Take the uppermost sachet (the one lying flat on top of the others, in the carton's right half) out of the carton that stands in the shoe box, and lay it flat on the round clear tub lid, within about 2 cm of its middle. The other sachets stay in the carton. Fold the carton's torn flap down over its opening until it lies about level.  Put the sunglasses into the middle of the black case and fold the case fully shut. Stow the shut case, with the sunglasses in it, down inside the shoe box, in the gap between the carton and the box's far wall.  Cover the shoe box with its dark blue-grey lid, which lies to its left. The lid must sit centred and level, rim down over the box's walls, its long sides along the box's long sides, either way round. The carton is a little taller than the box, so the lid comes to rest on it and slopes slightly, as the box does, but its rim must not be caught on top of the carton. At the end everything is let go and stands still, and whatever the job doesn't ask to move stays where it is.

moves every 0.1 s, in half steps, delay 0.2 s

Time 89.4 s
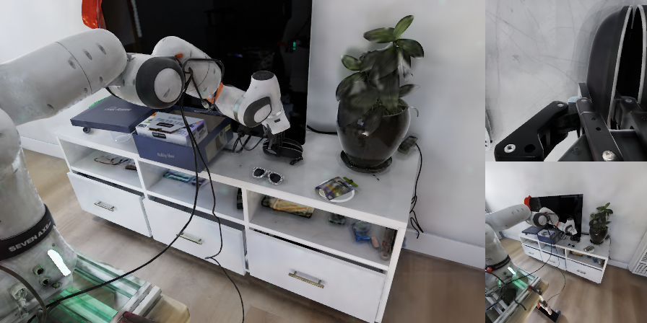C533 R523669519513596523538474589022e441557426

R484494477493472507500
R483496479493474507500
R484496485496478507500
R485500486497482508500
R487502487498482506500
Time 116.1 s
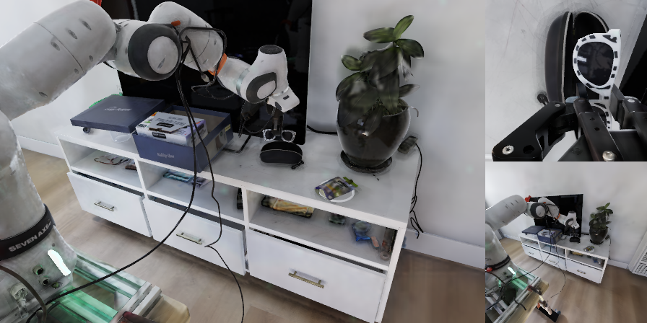C533 R523649520507596528520471594026e443541424

R510502507
R507502504
hold
R494500501
R493498500
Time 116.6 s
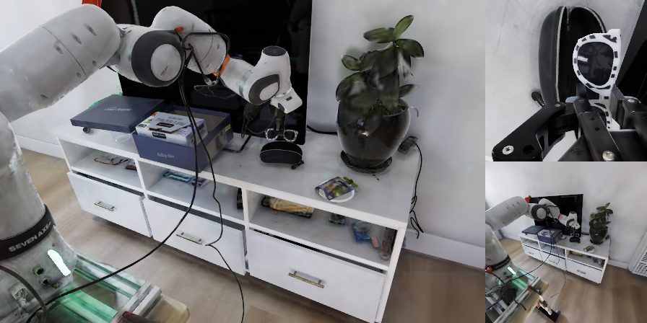C533 R526649522507595531520468593026e444543423

R494498498
R495498497
R498498496
R498500496
R498498496
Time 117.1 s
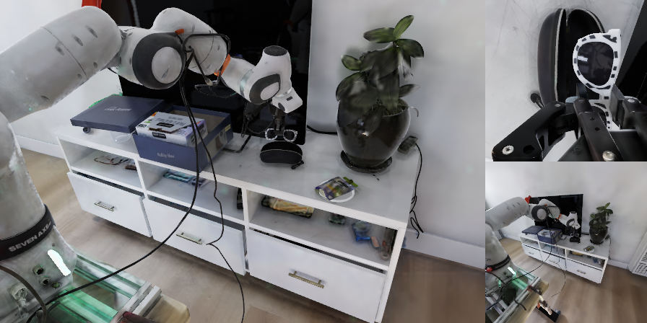C533 R525649522506595531520469593026e444545423

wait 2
R499520502501502498490
R499542504
R498558506504504498490
R502566511505504496490
R507562514506504494490
R512554518507502493490
R514538519507502493490
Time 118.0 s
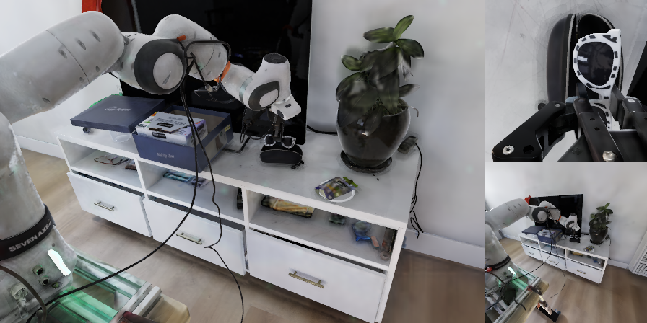C533 R523658521504595530521470593026e444549423

R515532522509502494490
R513538516506502494490
R513546513506502494490
R510548507506502494490
R508554503503502495490
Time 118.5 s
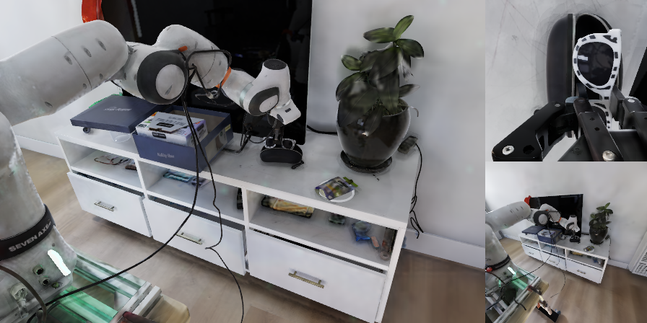C533 R524658524505594533521467592026e444553424

R508560498
R507566497
R506566494
R504566493
R505566492502502494514
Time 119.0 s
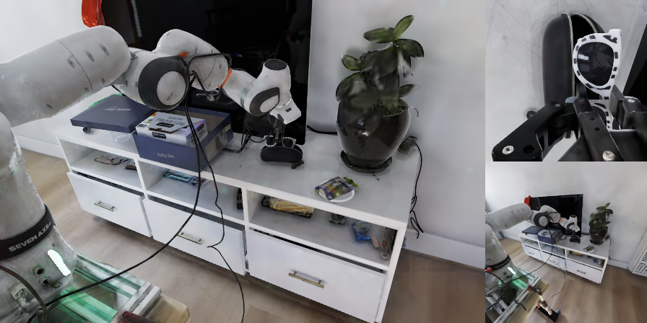C533 R524659525505594533521466592026e443557424

R505560492502502494508
R512536500503502492508
R517512507505502492500
R516500508504500493500
R509498504
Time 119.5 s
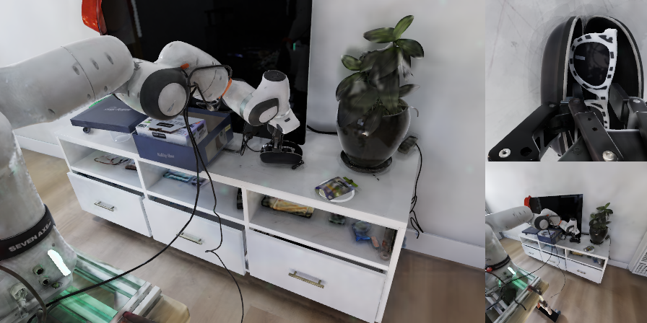C533 R524667524506594534522466591033e443562423

R504500501
hold
hold
R499504497
R499504497
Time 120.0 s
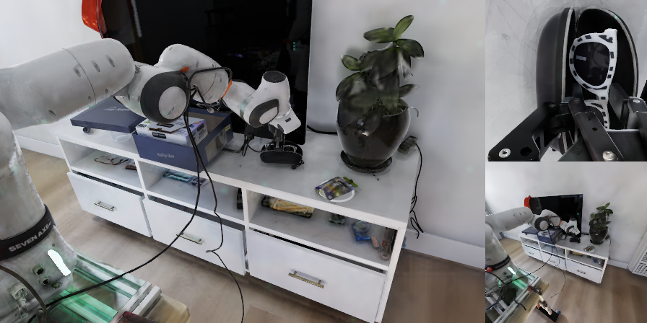C533 R525666525507593535521464591033e443563423

R499504497
R498504499
R498504499
R498504499
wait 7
R497502498
hold
R497502498498502492500
R498502499497502483500
R497504498495502475500
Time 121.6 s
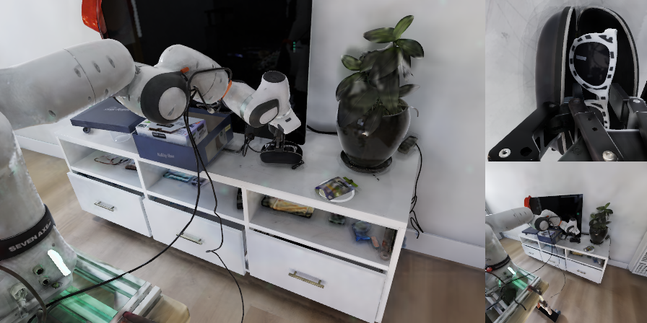C533 R525666525508593535520464591033e443563424

R493504493491502473500
R490506486490502472500
R500500500500500500500
R500500500500500500500
R507492493
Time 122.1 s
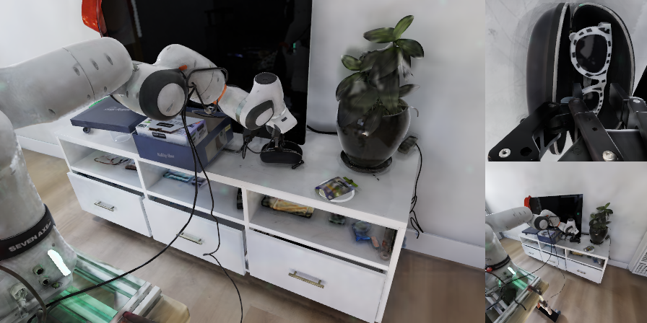C533 R526667527517592535516462591033e442562425

R507492493
R507492493
R507492493
R506492494
R505492496
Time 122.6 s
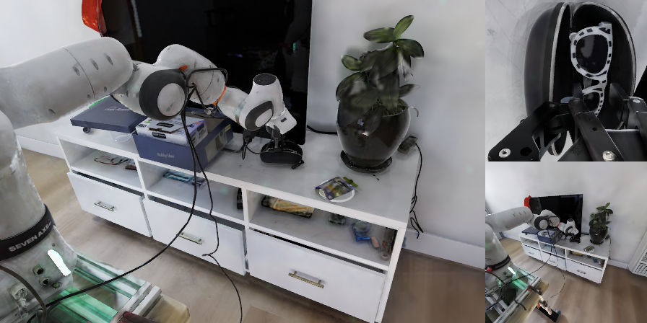C533 R526667527516592536517462591033e442562425

R503490499
R501490503
R499490504
R497492505
R496494502
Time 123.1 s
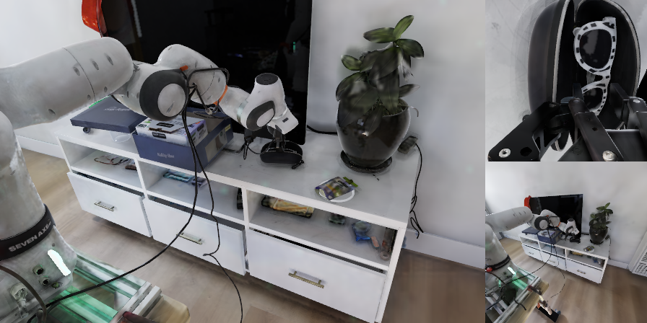C533 R527666526516592535517462591033e442562424

R496496502
R496498502
R493478496
R490460486
R487444480
R483432472
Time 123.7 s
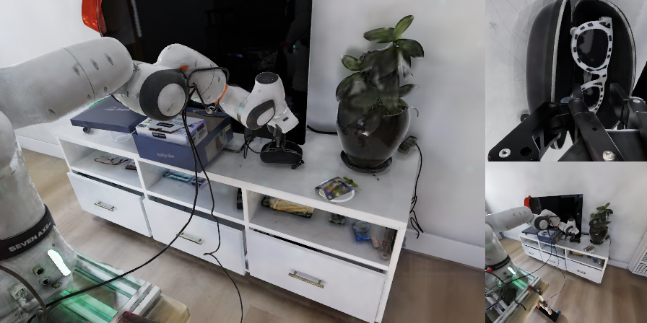C533 R527664526515592536517462591033e442558424

R468436469494502498510
R452444468489504495510
R427460476478506490529
R416474483471508486522
R418484487470510483520
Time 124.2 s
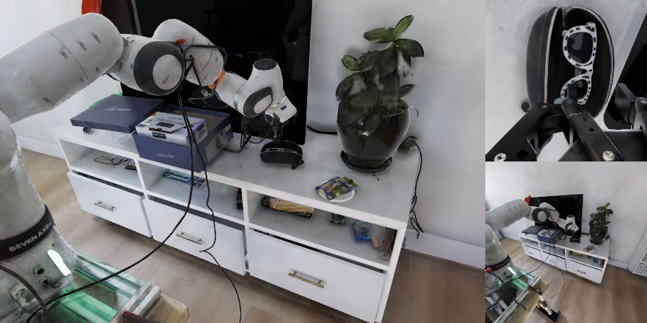C533 R522655525514593533516465592046e440546426

R442490483477510487510
R459492475479510489523
R475490469481508490521
R482490469481508490521
R480488475482508491513
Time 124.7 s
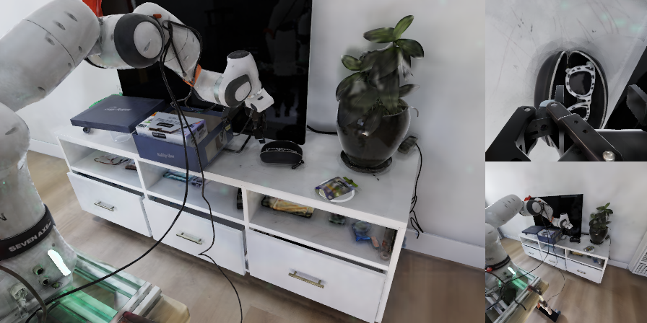C533 R509654527520596521517476596074e430538433

R480488480485506490500
R483488482487506491500
R485490483487506491500
R488490482487506491500
R488490482488506490500
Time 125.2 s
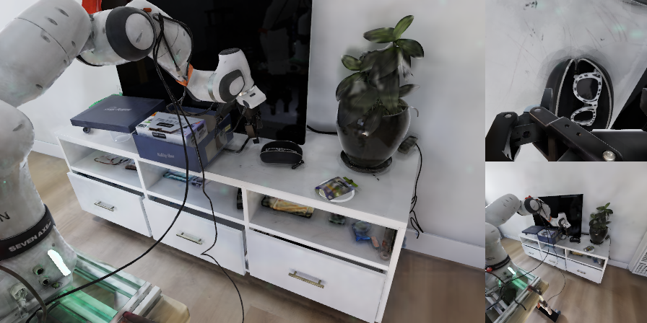C533 R504653527523597513518483597087e426537435

R494490484491504492500
R498490484493504493500
R505490482494504494500
R508490481494504494500
R507490483496504492500
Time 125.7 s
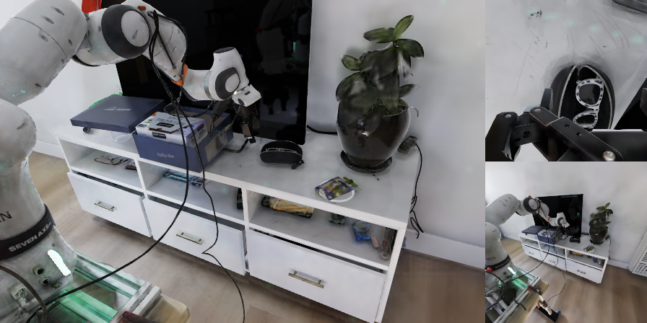C533 R502653527524597510518485597087e423536436

R505490484496504492500
R502492487496504495500
R498494492
R499496494
hold
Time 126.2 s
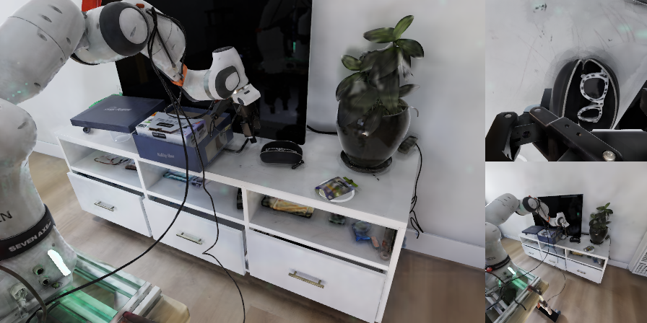C533 R503652525526596508519487597087e423535436

hold
hold
R502502504
R502502504
R502502504
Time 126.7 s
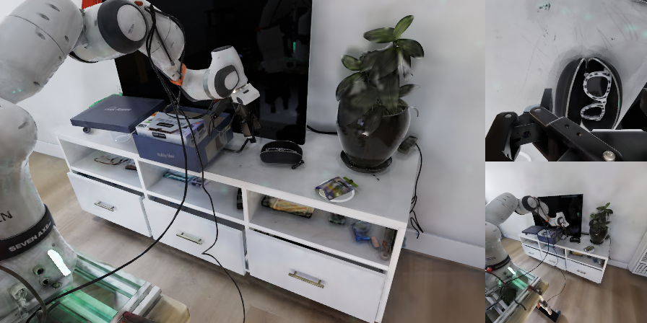C533 R502652524526596507520488597087e423536437

R502502504
R502502504
R502502504
R505532511
R509560515502500497500
R510564518
R517582525
R524586530505500496500
R528574530506500494500
R530570527505500496500
R530560527507500497500
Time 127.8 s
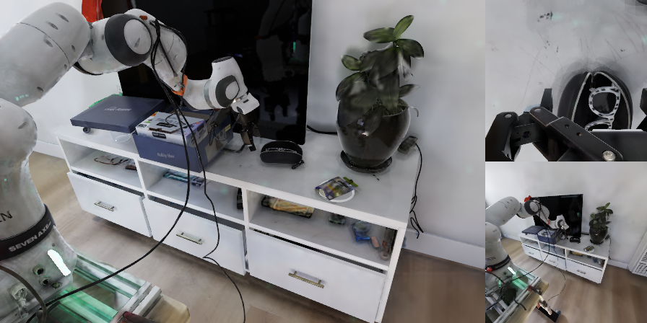C533 R502663525527596506520489597087e424544437

R530554524507500497500
R526546522
R521540519
R515534517
R512526515
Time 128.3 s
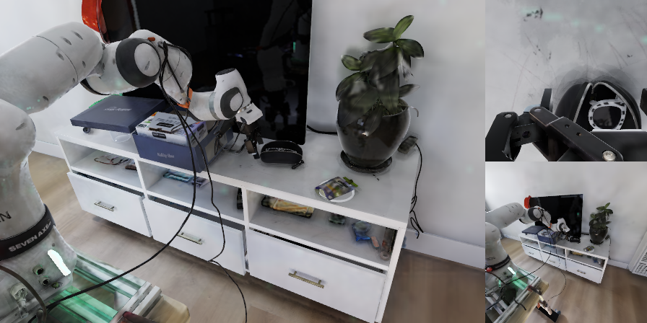C533 R506672527529595508519486597087e426555437

R508518510
R506510509501502503495
R506504506501502503495
R504500505501502503487
R505500503501502503490
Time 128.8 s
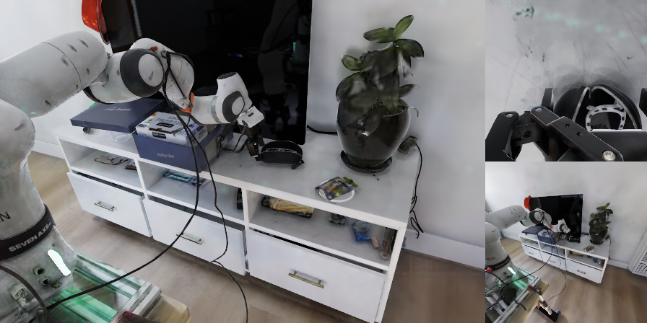C533 R507673528529595508519486597082e426559436

R503500502501502503483
R503498499501502503490
R503496499501502503484
R503494499501502503491
R503494499501502503488
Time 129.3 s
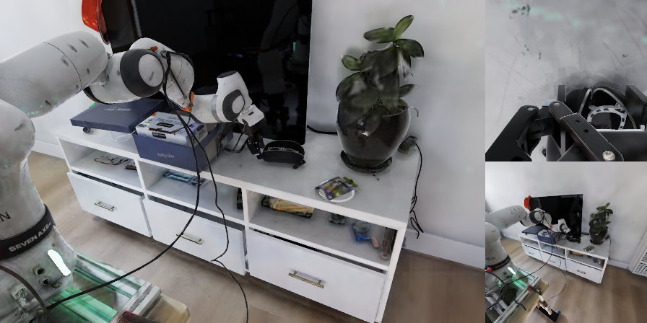C533 R507672529529595509519485597060e426559436

R501496498501502503494
R501498496
R501498496
R501498496
R501498496
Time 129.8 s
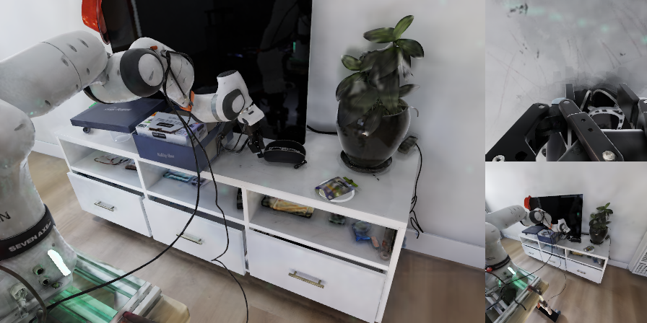C533 R507672529530595509519485597048e426559436

R501498496
hold
R497502498
R494502498
R494504498498500503539
R494502498499500502539
R496500502499500502536
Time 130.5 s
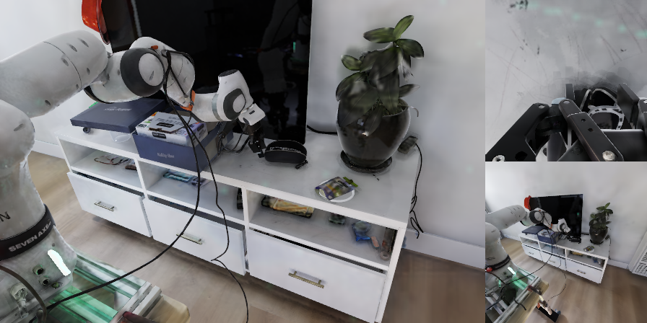C533 R508671528529595509520485597051e427559436

R498500503500500500527
R499500502500498500518
R501500503500498500508
hold
hold
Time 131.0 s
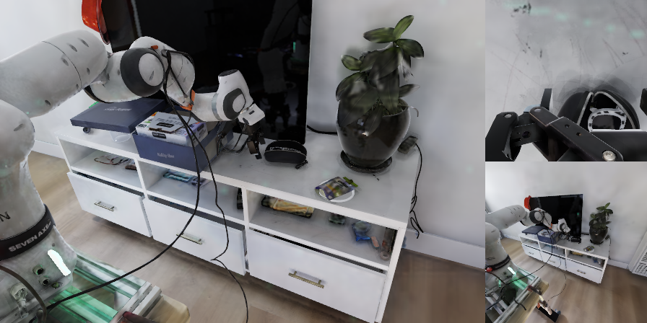C533 R507672528528596508520486597087e427559436

hold
hold
hold
hold
hold
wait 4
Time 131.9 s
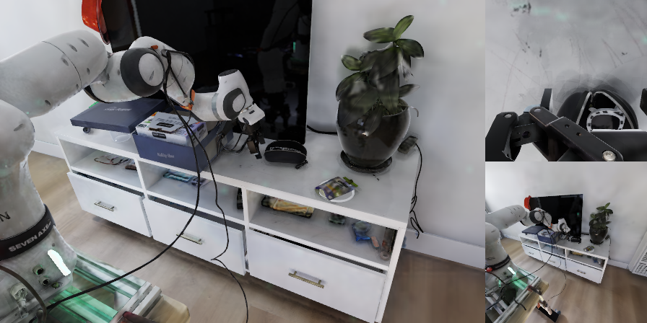C533 R507671528528596508519486597087e427558436

R501486498
R499472497503502499500
R512466496506506494500
R524466492508510491500
R529480488510512488500
R533494486510512488500
R527508489509510489500
R520516492505508492500
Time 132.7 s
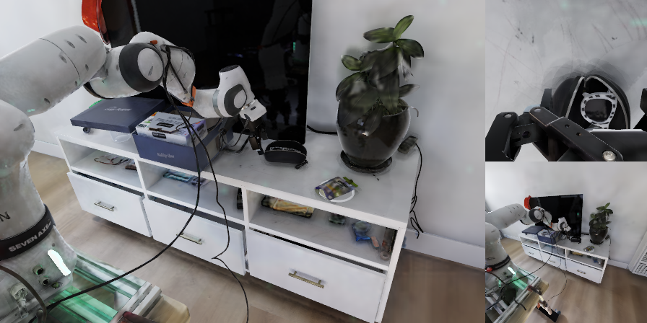C533 R511667529531594510522482596087e427556436

R516516498505506492500
R513516502505504492500
R514516504505504492500
R514516507505502492500
R515516510507502493500
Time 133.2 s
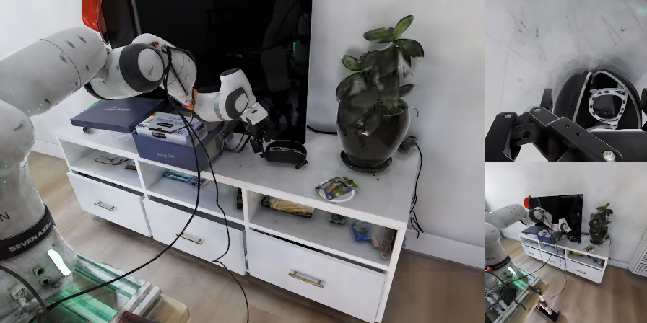C533 R512670527532594510523482596087e428557436

R515516510507502493500
R515512510507502493500
R514508512507502493500
R514504512507502493500
R512502510507502493500
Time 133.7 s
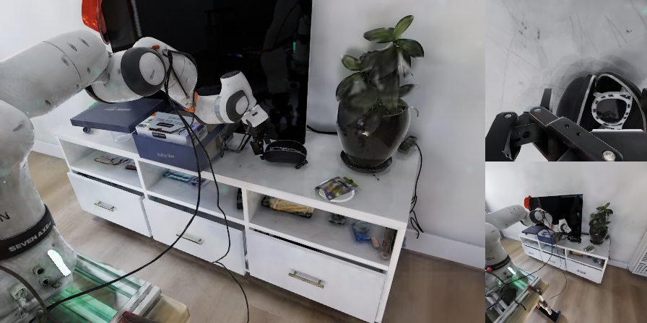C533 R512671526532594510523482596087e428559435

R510500507504502493494
R507496504503502495494
R502492504501502496490
R498492499499502497495
R497492498498502499491
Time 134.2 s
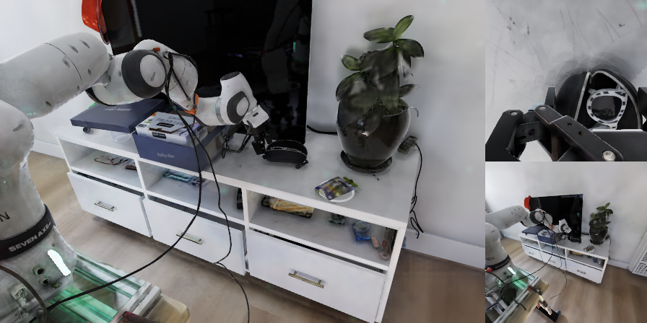C533 R514671528534593513523479595080e428560435

R493494496498500499495
R494494494498500499490
R494496494497500501494
R493498493497502501495
R492500490
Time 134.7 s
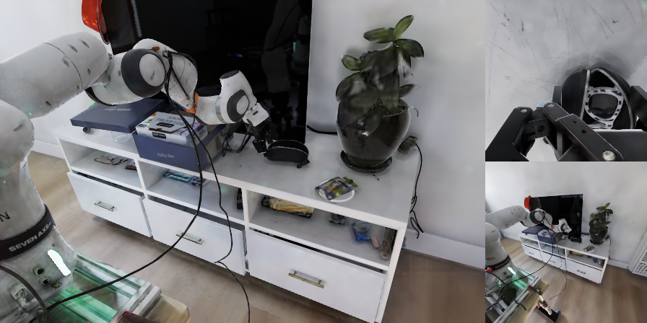C533 R515669529535593513523478595066e428559435

R492500490
R492500490
R492500490
R492500490
R494500491
R494500491
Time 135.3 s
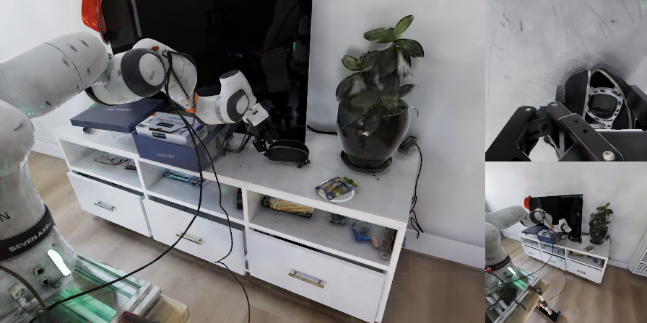C533 R514669529536593513523478595065e428559435

R496498492
R497498493
R499498494
hold
hold
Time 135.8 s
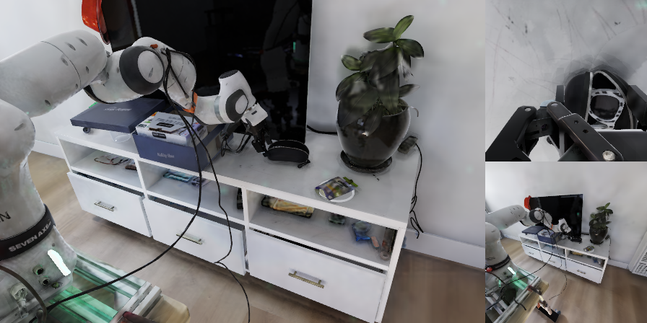C533 R514669528535593512524479595065e427558436

hold
hold
hold
R502500504500498500522
R501498506500498500522
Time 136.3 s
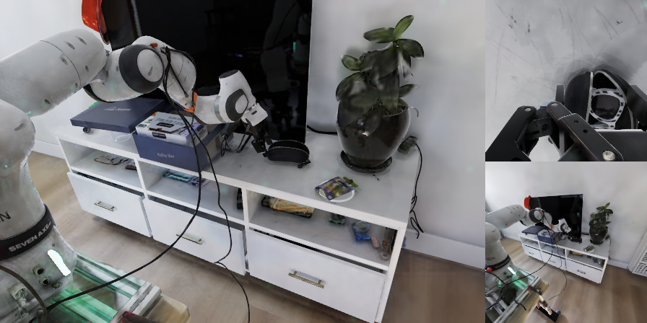C533 R514669527535593511524479595065e427558436

R508504510503500492519
R512508515505502484510
R517512518508504477500
R518518524510504473500
R517522525510502478500
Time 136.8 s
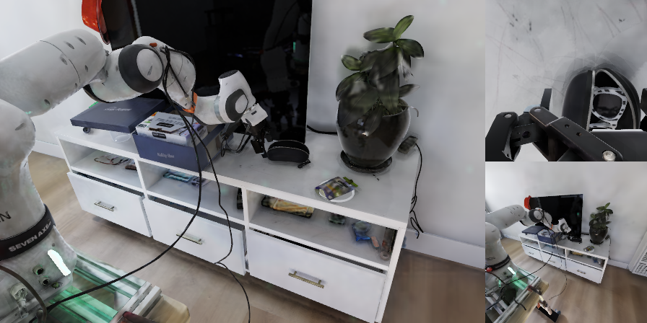C533 R515669527539591510526478594087e426559436

R518524524509500482500
R520522525509496487500
R522518529508496488500
R518514526507496490500
R517514525507496493500
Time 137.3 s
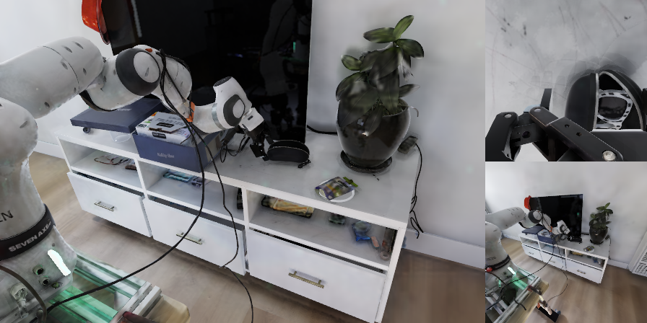C533 R516672527544589510527476593087e424562437

R515510522507496493500
R513508520506496494500
R511506519506496494500
R510506518504496493500
R509506515504496493500
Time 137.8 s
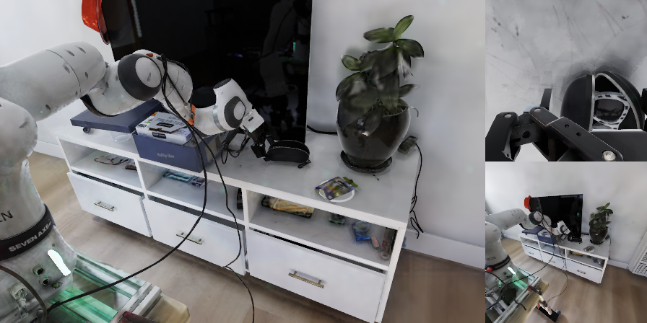C533 R517673528545588512526475593087e425565436

R507504514503498495500
R507500512
R503496509
R503494507
R500490507
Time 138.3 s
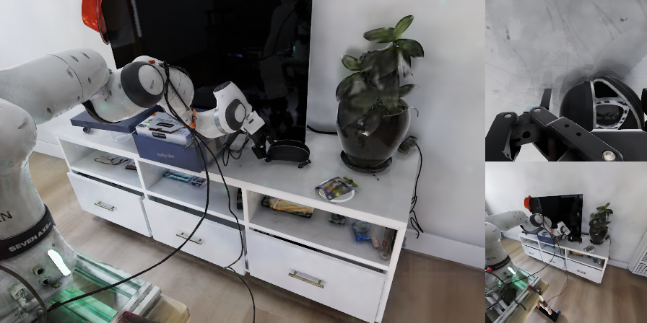C533 R518675529547587513524473593087e425569435

R498480511503498499489
R497476508502498501489
R497474505500500500482
R494476501500500500490
R494476498499500502480
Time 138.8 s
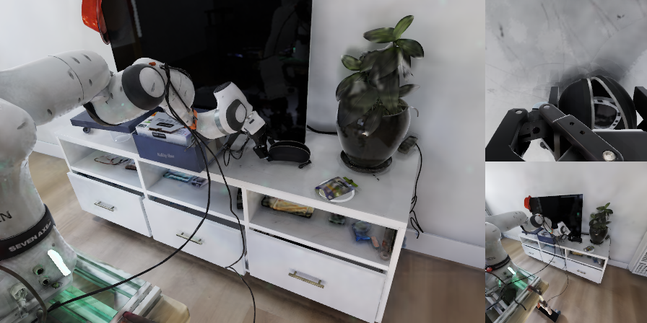C533 R519674530548587514524472593074e426570434

R489486495498500503487
R488490492498500503460
R486500488498500503460
R485498490498500503460
R486496493498500503460
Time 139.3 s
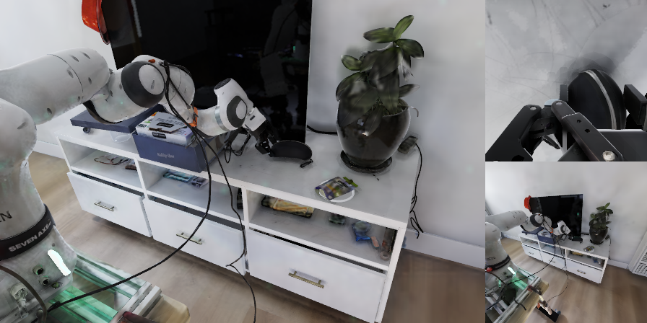C533 R520671531549586515523471593059e426568435

R486496493
R487496491
R490502486
R493510478495502504490
R498518475495502504490
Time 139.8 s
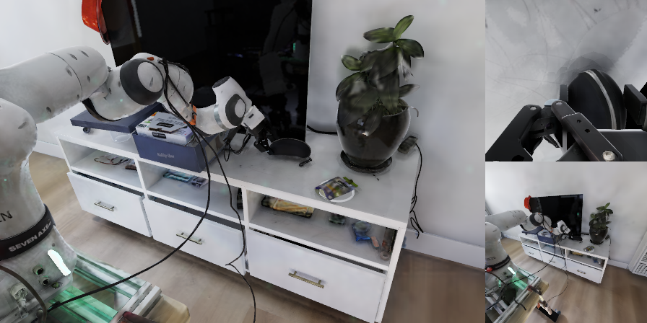C533 R518669533549586516523470593059e425567435

R500520478
R502514487
R501506496
hold
R502498504
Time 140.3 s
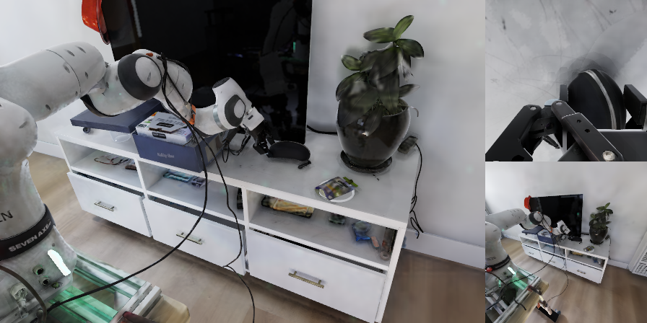C533 R518671530548587513524473593059e425565436

R502498504
R502498504
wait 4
R497502498507500500490
R490502493514500497490
R485502486517500497490
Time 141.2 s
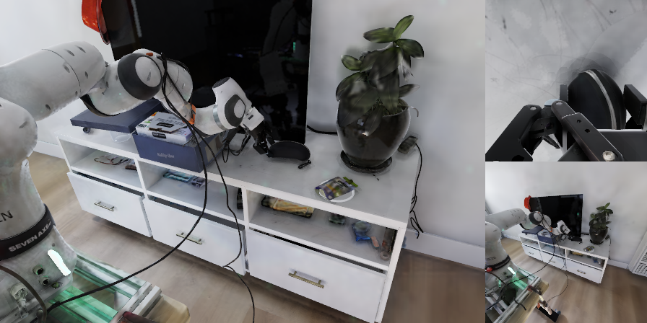C533 R518671530548587514524472593059e424564436

R479504474517502497490
R472500470517504497490
R468498469518506498490
R471498471513508499490
R479498474506508499490
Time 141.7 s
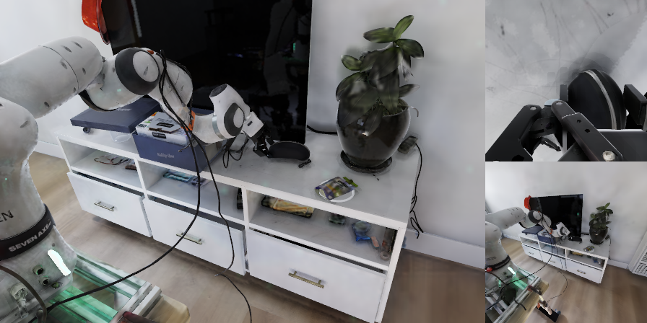C533 R516671530550582526519460589059e423561438

R485498476500508500526
R490498479500508500526
R495498482500506500526
R497498483500506500519
R499496487498504499510
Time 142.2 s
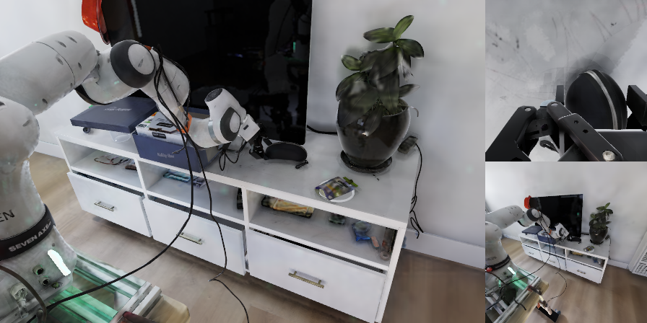C533 R514671528550582528521457588079e421557439

R500496493
R499496497
hold
hold
hold
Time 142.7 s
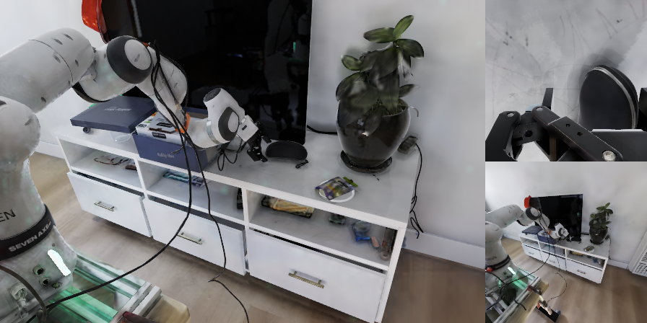C533 R513671527551582526522458588085e420556440

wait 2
R506506502493502503500
R511510502485502505500
R515516503477504506500
R519516508473502509500
R518514512478500505500
R523520513478498505500
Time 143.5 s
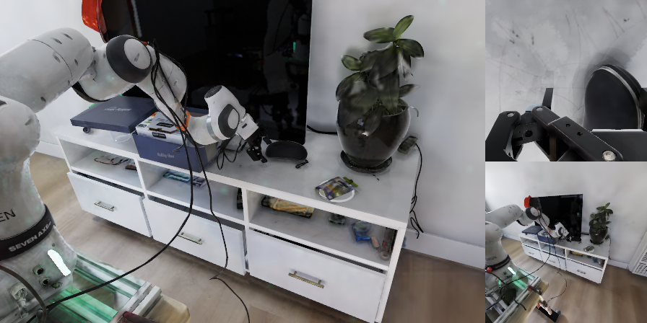C533 R514671525549585518527466590085e420557439

R525528509477496506500
R523528508481496504500
R520526506487496501500
R516526501493496500500
R514526497493496500492
